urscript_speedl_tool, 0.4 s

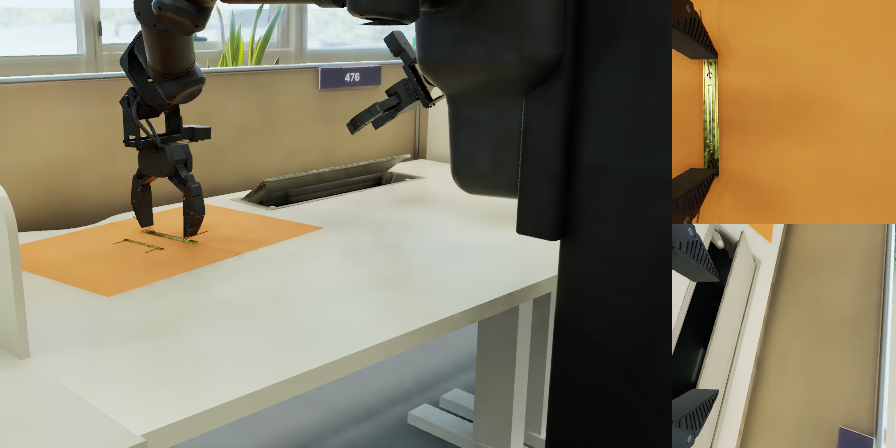R 44 248 1795, -72 58 39, 48 1 88, 108. L -298 391 1412, 0 100 -1, 80 0 -60, 108. Camera 389, 0 25 97, 100 0 0

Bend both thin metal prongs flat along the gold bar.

speedl(in_tool([0.000, 0.000, 0.000, 0.00, 0.00, 0.00]), a=5) # right
rq_move(0) # right
speedl(in_tool([0.002, 0.002, 0.015, -0.01, 0.00, -0.01]), a=5) # left
rq_move(1) # left
